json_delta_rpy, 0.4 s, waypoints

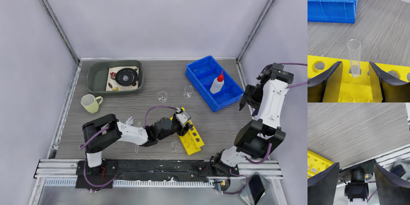R 229 -427 207, 14 -7 -99, -47 -89 0, 54. L 208 -163 121, 50 -85 -17, -86 -51 0, 40. Camera -171 -10 951, 51 3 -86, 1 -100 -2

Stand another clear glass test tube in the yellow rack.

{"right": {"position": {"x": -0.8, "y": 0.4, "z": -0.2}, "rotation": {"roll": 0.6, "pitch": -0.2, "yaw": 0.2}}, "left": {"position": {"x": -12.7, "y": 42.9, "z": 25.4}, "rotation": {"roll": 0.1, "pitch": 0.0, "yaw": -0.1}}}
